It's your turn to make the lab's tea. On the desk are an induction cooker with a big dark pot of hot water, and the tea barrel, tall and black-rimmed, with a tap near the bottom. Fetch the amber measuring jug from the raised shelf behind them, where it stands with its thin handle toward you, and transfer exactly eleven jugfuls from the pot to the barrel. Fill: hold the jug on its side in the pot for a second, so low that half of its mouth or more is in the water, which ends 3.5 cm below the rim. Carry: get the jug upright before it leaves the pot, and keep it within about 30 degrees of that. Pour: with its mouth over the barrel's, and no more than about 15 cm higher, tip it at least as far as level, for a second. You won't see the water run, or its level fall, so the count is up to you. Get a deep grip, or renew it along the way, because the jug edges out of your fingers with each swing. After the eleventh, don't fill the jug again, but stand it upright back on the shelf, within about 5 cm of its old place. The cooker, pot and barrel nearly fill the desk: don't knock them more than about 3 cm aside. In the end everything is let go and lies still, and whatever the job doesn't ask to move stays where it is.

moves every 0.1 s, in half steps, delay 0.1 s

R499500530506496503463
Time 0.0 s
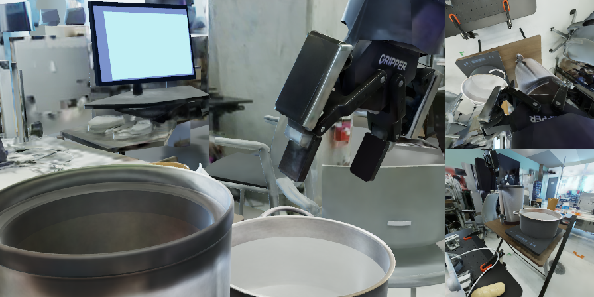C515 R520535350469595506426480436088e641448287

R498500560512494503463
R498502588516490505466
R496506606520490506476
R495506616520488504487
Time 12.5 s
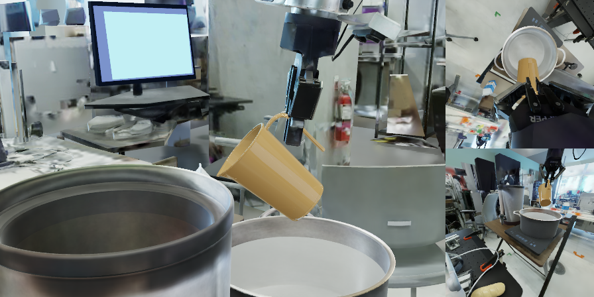C515 R526546428493600496502497400015e599467333

R523538494507492442490
R508560505509496447490
R499578512511498451490
R496582518512500457490
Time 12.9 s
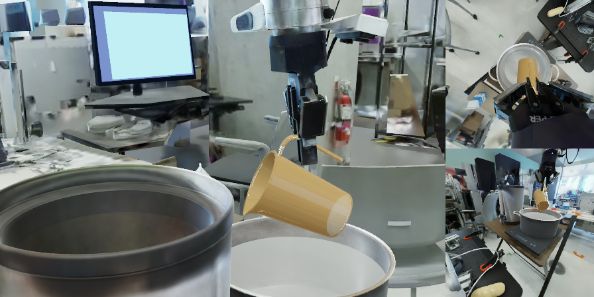C515 R529554424518598496509494401015e593472334

R496584520514502461490
R496582522515502463490
R496576520515504467490
R494554522515504473490
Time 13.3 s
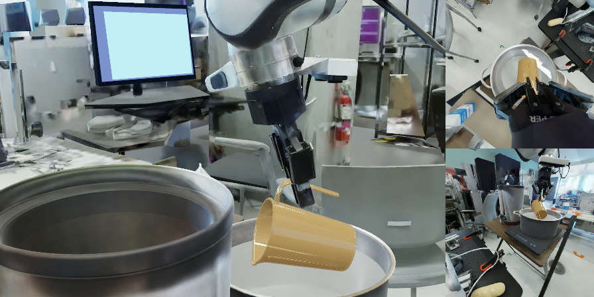C515 R528569423533594497512493401015e585481337

R494544522514506477490
R494534522516506479490
R496530522516506481490
R496526522516504483490
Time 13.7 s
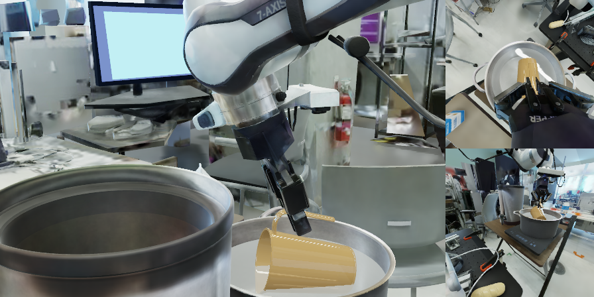C515 R528577423540592498512492401015e580488339

R496520520516504483490
R496514520515506485490
R496510518515506487490
R496510518515506487490
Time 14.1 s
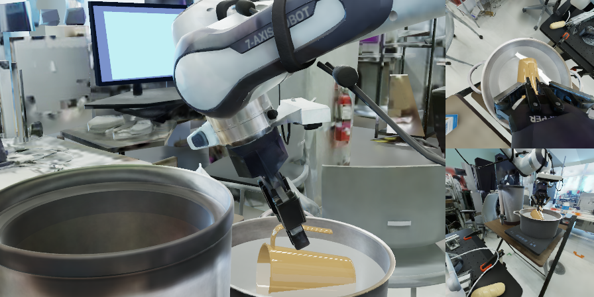C515 R527581423543590498512492401015e578492340

R498508518515506487490
R498508518517506488490
R498504518517506488490
R498498518515504489490
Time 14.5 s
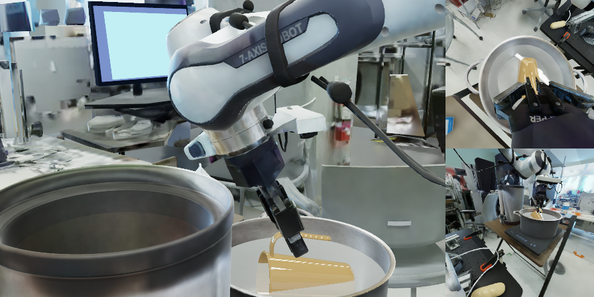C515 R527584423545589498512492401015e577494340

R498492518515504491490
R498490518515506491490
R500488518515506491490
R501490516515506491490
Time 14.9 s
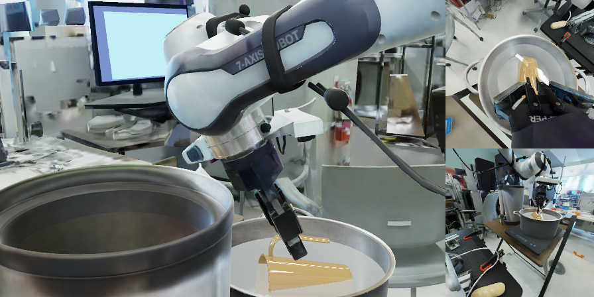C515 R527584424547588499512493401015e576496340

R499492512513504493490
R497496508508502497490
R500498504
hold
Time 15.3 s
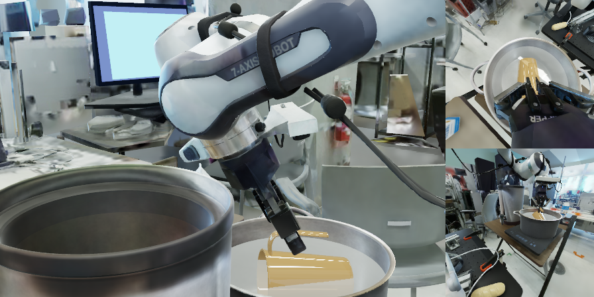C515 R527583425549587503510498401015e575496340

hold
hold
hold
hold
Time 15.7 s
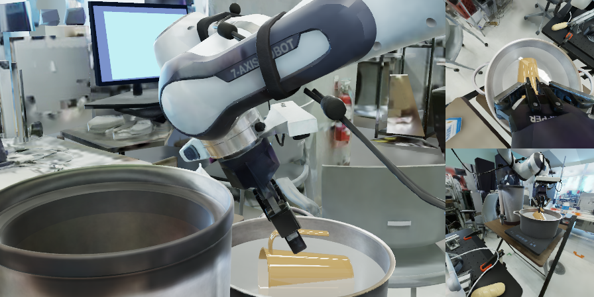C515 R527583426549587504510499400015e576495340

hold
R504494498498500518490
R512486499497498534490
R521480494493498550490
R532472481489498559490
R535470467484498563490
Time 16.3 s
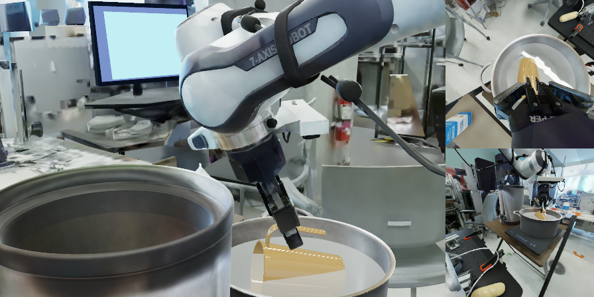C515 R527583431534594506510503401015e581488339

R536472457484496563490
R532478453486494563490
R528484452488494561490
R526488454490494561490
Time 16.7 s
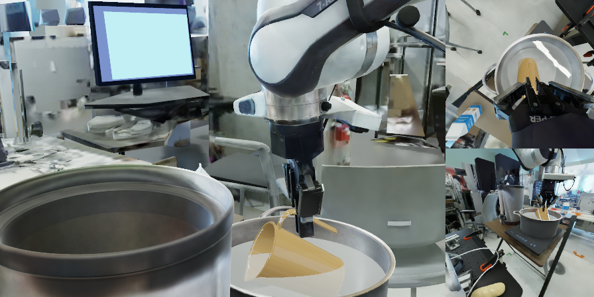C515 R531580431504600501510500401015e594474338

R526490458492494562490
R525492464494494562490
R525492468494494560490
R523494472496496560490
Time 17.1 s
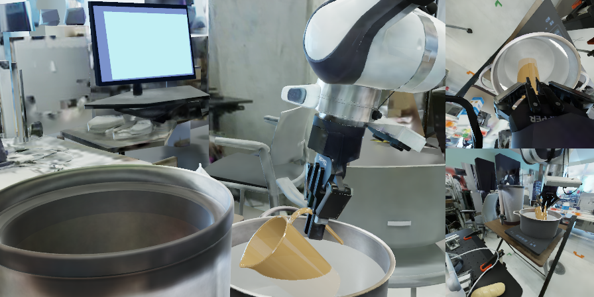C515 R533580429474597495511498401015e604467338

R520494474496496560490
R515480471497496558490
R511466469499496558490
R498426460499496556490
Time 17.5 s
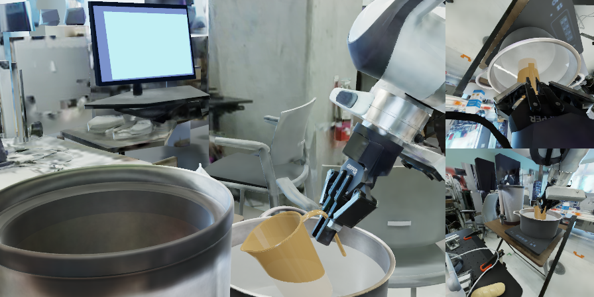C515 R535581428447585492512498401015e611465339

R489392447499496556490
R477360440497492550490
R474342433498490542490
R470338437499476532490
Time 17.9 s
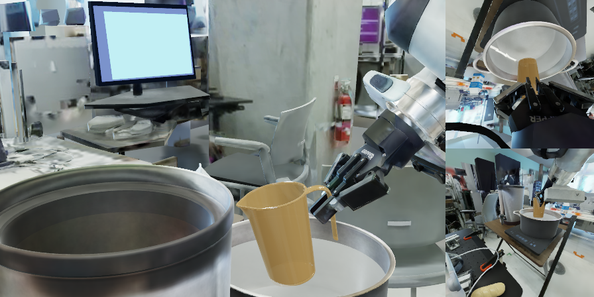C515 R531565423428569488514498401015e617461336

R465340441500466526490
R462346450500456520490
R461356462501448516490
R457362470499446510490
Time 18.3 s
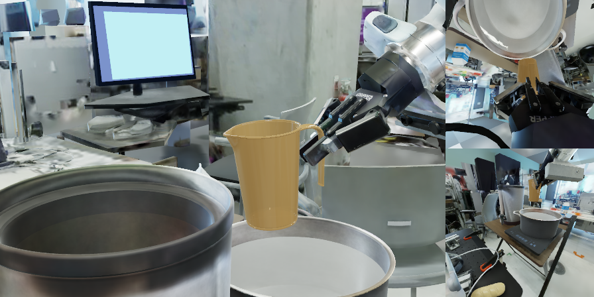C515 R525541415425560473534500406015e620458331

R452366474499446506490
R444370479500446504490
R440372480501446506490
R434400478504448504490
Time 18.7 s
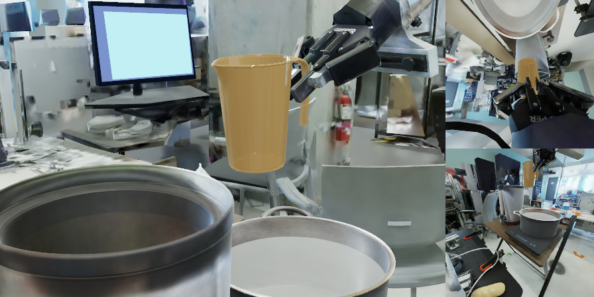C515 R518520408434559454558502419015e618461335

R430426473506452505490
R434454474506460503490
R429470465508466501490
R430476457512470497490
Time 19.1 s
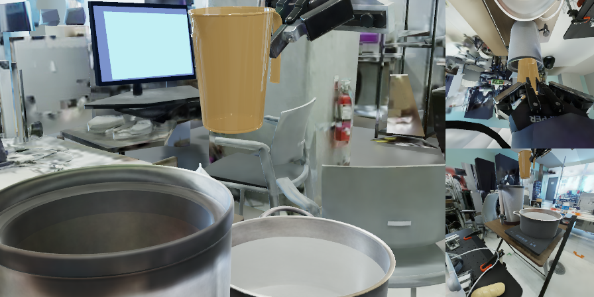C515 R509511402444560443574506433015e612466341

R426476449516472495490
R444478459512478497490
R446486455514482495490
R446498451518484496490
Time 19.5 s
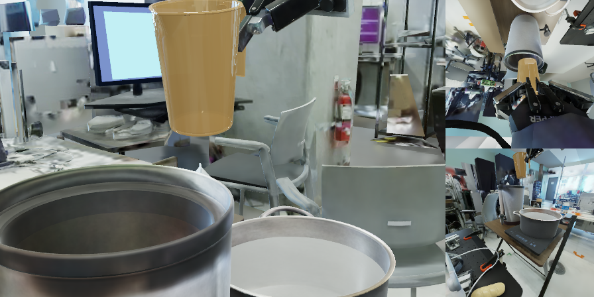C515 R499508395453566442582508443015e606469342

R441506442523484494490
R450504455516490495490
R448512453522492496490
R450520451529494495490
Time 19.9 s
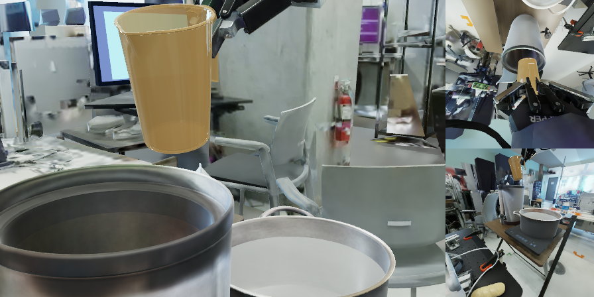C515 R492511387460573445586510451015e602469339

R452522449531496493490
R465510445537500487490
R479496448544504484490
R490484453548508480490
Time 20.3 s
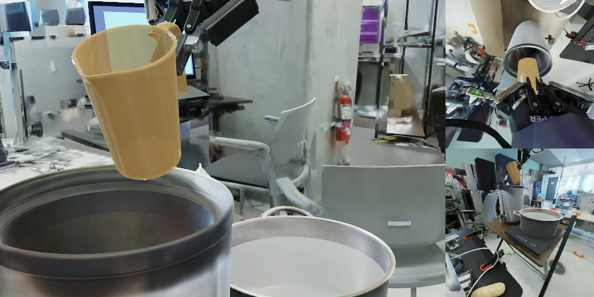C515 R484514381466584459588513454015e599467333

R498476456550508481490
R502478460552510479490
R501484464552510479490
R501490468550510479490
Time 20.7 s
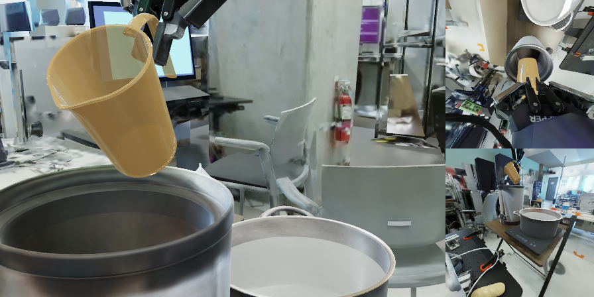C515 R481511376476596484588515455015e598462324

R501492470550510479490
R500494474550510479490
R500494476550510479490
R500492478548510478490
